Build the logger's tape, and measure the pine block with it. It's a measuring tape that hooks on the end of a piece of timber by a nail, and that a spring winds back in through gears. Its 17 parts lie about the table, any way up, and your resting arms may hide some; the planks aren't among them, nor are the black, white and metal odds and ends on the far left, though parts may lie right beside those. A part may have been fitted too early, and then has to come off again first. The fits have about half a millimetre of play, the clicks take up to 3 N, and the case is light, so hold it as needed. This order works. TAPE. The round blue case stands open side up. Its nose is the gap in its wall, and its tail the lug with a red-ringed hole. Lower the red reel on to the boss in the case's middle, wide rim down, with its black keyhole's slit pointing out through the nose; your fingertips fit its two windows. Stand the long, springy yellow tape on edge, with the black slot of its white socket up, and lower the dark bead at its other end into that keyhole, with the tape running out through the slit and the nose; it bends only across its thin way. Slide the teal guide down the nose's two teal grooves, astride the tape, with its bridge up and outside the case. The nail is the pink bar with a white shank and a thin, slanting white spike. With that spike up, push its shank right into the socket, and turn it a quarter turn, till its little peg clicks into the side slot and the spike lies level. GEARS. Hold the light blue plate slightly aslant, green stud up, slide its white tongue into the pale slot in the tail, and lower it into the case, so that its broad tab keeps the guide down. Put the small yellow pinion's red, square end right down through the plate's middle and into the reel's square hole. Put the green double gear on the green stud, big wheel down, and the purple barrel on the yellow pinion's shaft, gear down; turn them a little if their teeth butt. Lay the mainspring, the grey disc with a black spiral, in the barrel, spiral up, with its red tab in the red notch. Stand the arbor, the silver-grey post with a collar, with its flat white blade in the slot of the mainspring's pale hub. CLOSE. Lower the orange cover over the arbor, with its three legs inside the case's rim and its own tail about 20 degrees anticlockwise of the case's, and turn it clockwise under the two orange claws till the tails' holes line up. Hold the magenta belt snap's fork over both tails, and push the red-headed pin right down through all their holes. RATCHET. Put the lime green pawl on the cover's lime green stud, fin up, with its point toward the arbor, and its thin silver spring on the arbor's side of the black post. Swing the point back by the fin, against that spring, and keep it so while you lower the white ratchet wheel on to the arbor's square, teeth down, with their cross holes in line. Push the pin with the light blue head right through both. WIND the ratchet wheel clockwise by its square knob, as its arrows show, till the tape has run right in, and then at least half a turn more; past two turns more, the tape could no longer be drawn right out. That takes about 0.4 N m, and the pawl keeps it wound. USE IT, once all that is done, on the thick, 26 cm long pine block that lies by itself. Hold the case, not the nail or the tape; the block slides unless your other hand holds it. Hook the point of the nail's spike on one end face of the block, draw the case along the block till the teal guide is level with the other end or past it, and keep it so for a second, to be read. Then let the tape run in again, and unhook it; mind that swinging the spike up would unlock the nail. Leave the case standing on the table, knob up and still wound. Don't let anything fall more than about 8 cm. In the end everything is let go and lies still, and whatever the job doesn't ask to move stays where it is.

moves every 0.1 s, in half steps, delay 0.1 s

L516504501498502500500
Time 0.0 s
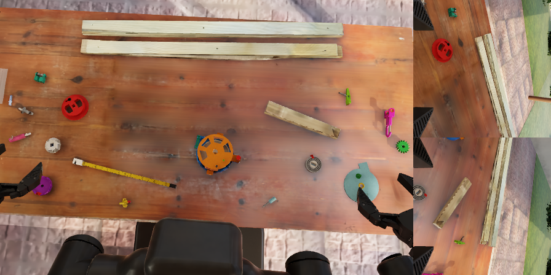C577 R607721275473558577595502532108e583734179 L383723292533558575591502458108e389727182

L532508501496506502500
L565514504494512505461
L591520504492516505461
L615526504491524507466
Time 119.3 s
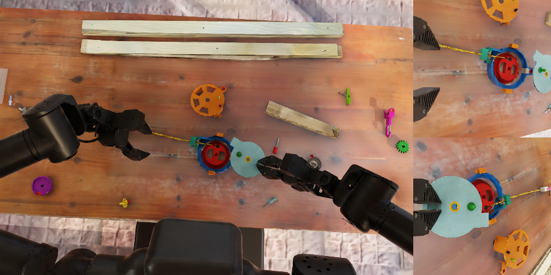C577 R538765290442578526542501591009e624672215 L455754302542591498493501400059e366674253

R373488543507466509492
R387492540507472507492
R434508524503484506492
R477524508500496504492e483542508
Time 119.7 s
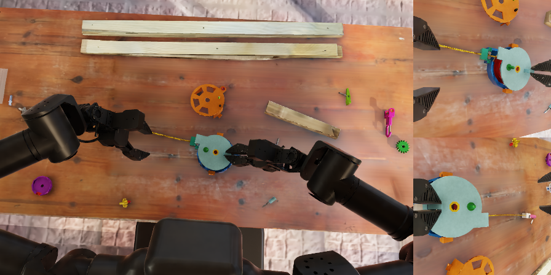C577 R514765298434573514519499598009e619697229 L455754302542591498493501400059e366674253

R500522500e493522493
R497506494
hold
hold
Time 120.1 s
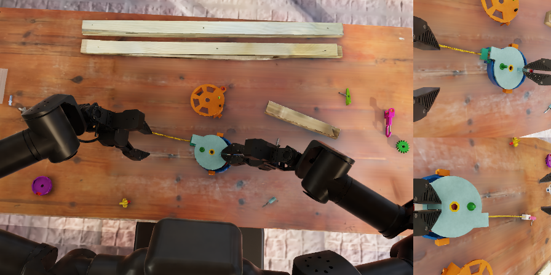C577 R514768298434573514520500598009e618701230 L455754302542591498493501400059e366674253

R502502500
R506508501500496500492
R506512501500496498492
R502514500500500496492
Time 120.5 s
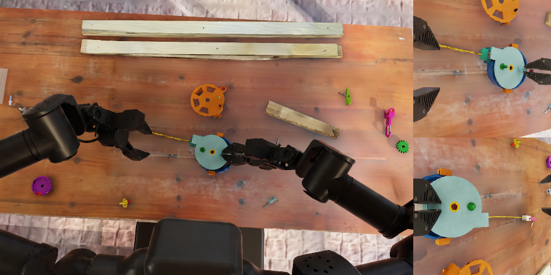C577 R515769298434574513519499598009e618701230 L455754302542591498493501400059e366674253

R496512498499500494492
R496508498499500494492
R496502498499500494492
R498502500499498494491
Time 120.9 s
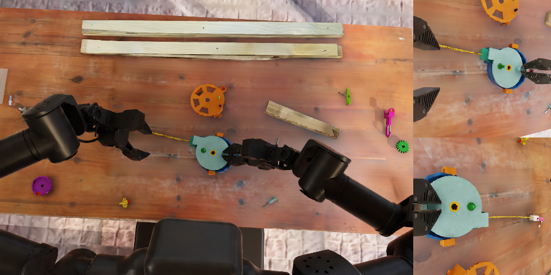C577 R515771298437577513519499598009e617703231 L455754302542591498493501400059e366674253

hold
hold
hold
hold
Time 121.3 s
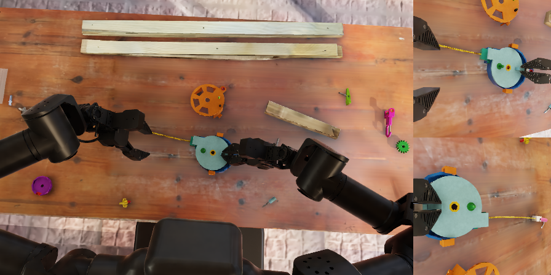C577 R515771298438578512518499598009e616703232 L455754302542591498493501400059e366674253

R504500498500500498491
R508502495
R508502495498500496491
R510502497497500494491
R510502497
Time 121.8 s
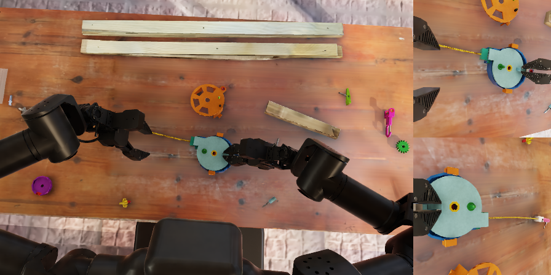C577 R516771298440579512518499598009e616703232 L455754302542591498493501400059e366674253

R510500497
R508500497
hold
hold
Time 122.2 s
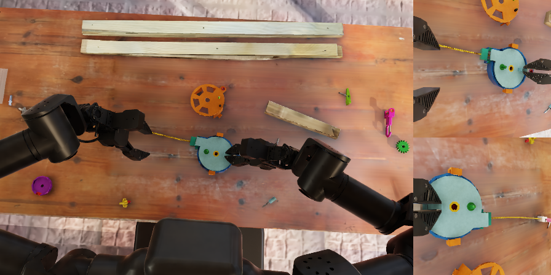C577 R517772297441580512518499598009e617702232 L455754302542591498493501400059e366674253

hold
R500500498500500498491
R498500500500500496491
R496500500497500492491
R496500500497500490491
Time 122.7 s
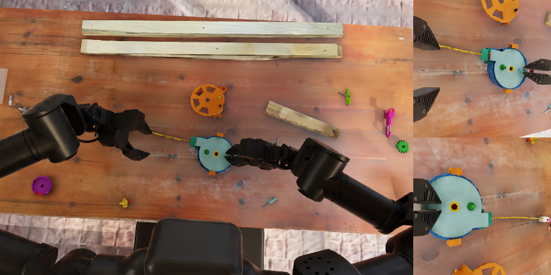C577 R517772297443581511519500598009e616703233 L455754302542591498493501400059e366674253

R496502500499500488491
R496502500499500486491
R496502500499500488491
R496500500499500492491
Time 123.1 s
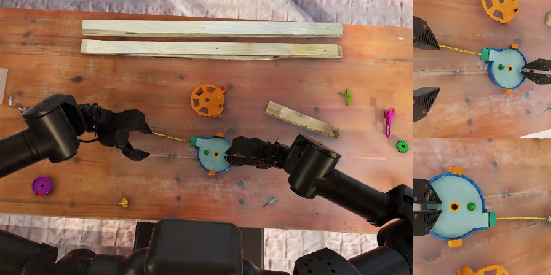C577 R517772297450586510519500598009e613705238 L455754302542591498493501400059e366674253

hold
hold
hold
hold
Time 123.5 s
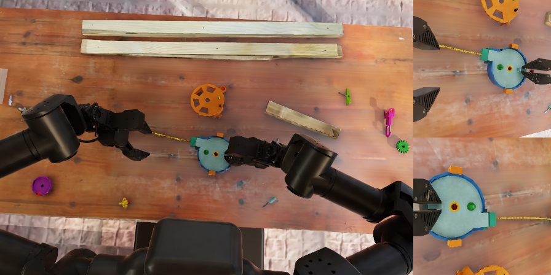C577 R517772297452587510519499598009e612706240 L455754302542591498493501400059e366674253

R498502500500500500514
R498502500500498500510
R498500500500498500508
hold
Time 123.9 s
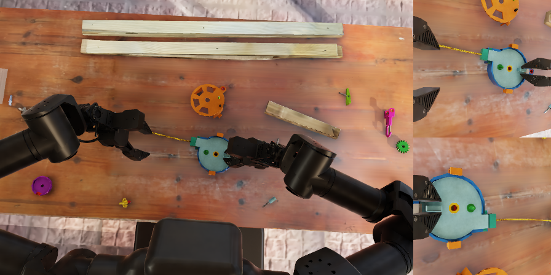C577 R516772297452587509518500598016e612706240 L455754302542591498493501400059e366674253

hold
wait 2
R502484500 L495504492501498490500
R502470500 L490506483500496482500
R528456502500498498540 L476518460495492466473
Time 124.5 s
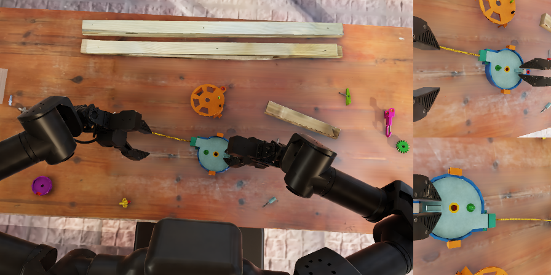C577 R516771297452587509518500598017e612704240 L454753302546589499494502400059e364676248

R556450501500496496540 L469520446494490452473
R591452504501494494531 L450534428491484445479
R610458500501492494513 L443538417491482439492
R623464501501494492505 L432546406491480447500
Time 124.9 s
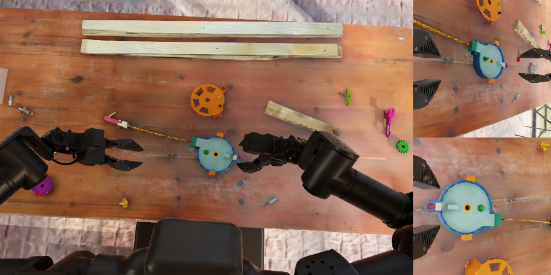C577 R529761296453588506513501599056e618694235 L448756290576565502501502400033e358685223

R622466499501494492500 L427548400492478455500
R608470501501496492500 L427550398496478472500
R594476498499496492500 L427552398497478486500
R564482498 L438542409500482500500
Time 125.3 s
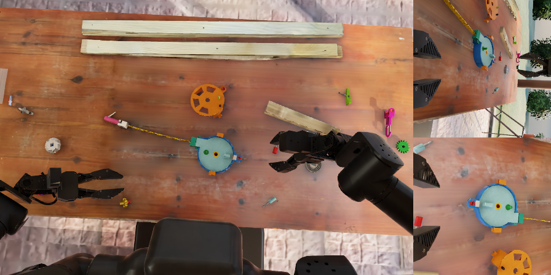C577 R551754295457590503508500600059e624678221 L434764271590542513516498401032e360689203

R544490500500500496500 L445540420503484510500
R520496498 L466528453505488508500
R508498499 L482528477500494504500
R502500500 L495516492e497502506
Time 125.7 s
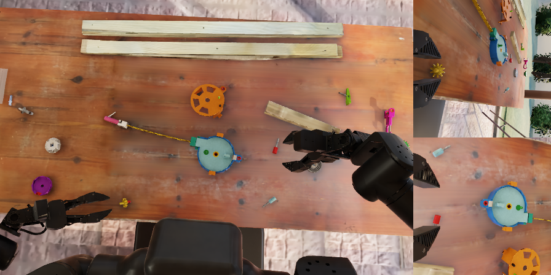C577 R558752295459591503507500600059e625674217 L424771257587545523525501403032e364689190

L498506498
hold
hold
hold
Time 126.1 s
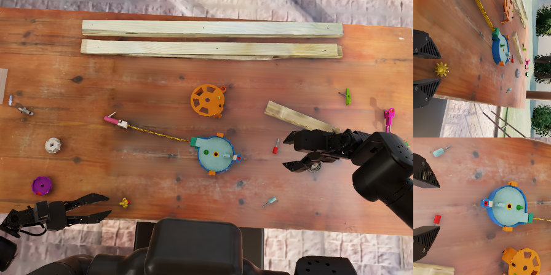C577 R559752295459591503507500600059e625674217 L424773257586545523525501403032e364689190

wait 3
L510504501
L518508504500498500500
L531512507
L539516511
L533512509
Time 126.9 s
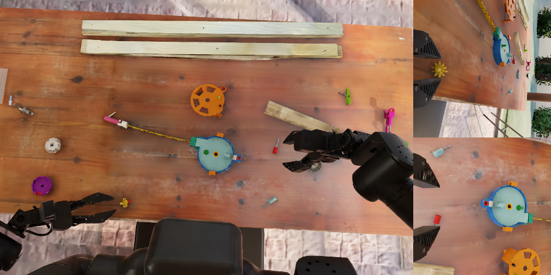C577 R559752295459591503507500600059e625674217 L428775258586545524527501404032e364690191

L525508506
L514506503
L510502501
L504502502500498500467
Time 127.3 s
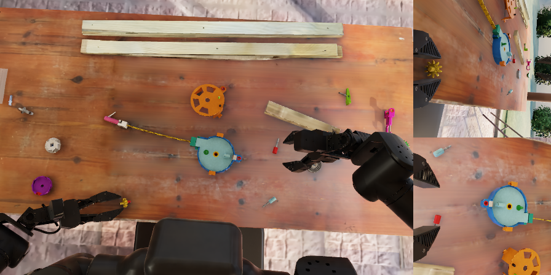C577 R559752295459591503507500600059e625674217 L432777259586545524526501404032e363691193

L502500502500498500467
L502500502500500500478
L502500502502500500493
L500500502502500500493
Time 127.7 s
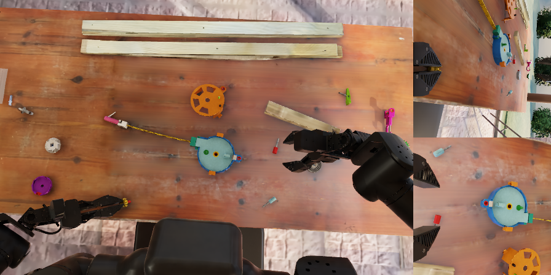C577 R559752295459591503507500600059e625673217 L433777259586545524527501404007e363691193

L500500500500500500493
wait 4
L500482500
L500464500
L534456519499516510493
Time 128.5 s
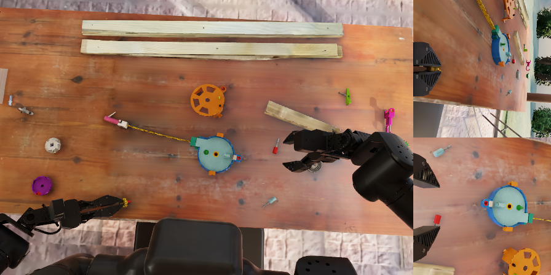C577 R559752295459591503507500600059e625673217 L433775259586545524527501404007e363690193

L567456534498532522493
L603454549501542530493
L615466552501544536493
L623466555505544538493
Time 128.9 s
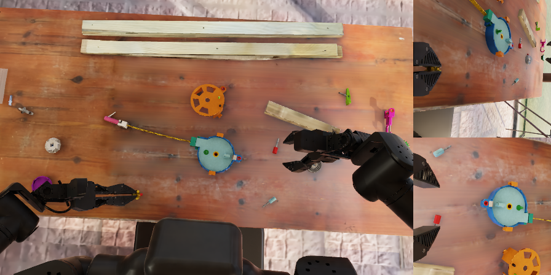C577 R559752295459591503507500600059e625673217 L447769266579562504506500400007e360685206

L622466560507540536493
L619468558509534535493
L616472562511526537493
L616472562513520537493
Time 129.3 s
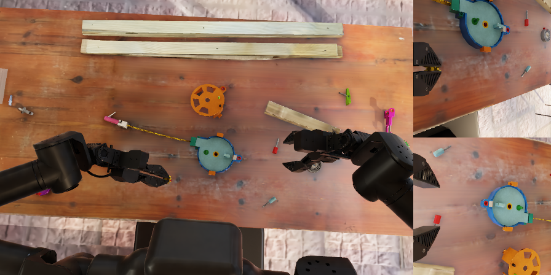C577 R559752295459591503507500600059e625673217 L471764278558581488481499402007e366681248

L616474566513514537493
L618482568513506537493
L619490570515502537493
L604508559511498531493
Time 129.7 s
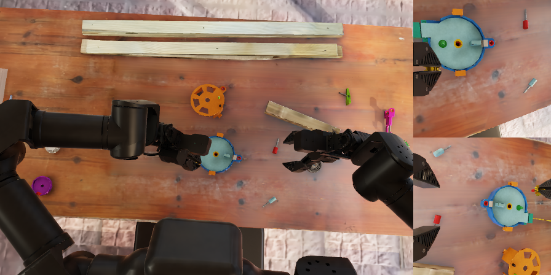C577 R559752295459591503507500600059e625673217 L494761290531595491473500404007e398670284

L591524552510494525493e662506542
L547536530505494516493e588526518
L517536507
L498524504
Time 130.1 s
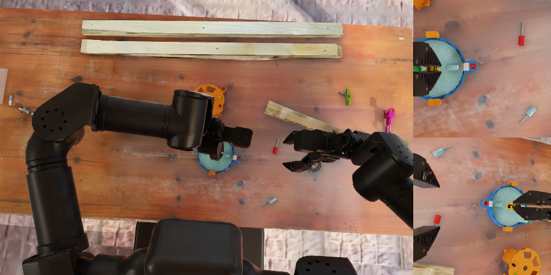C577 R559752295459591503507500600059e625673217 L508765298517599497475501403007e425670293

L500510498
hold
hold
hold
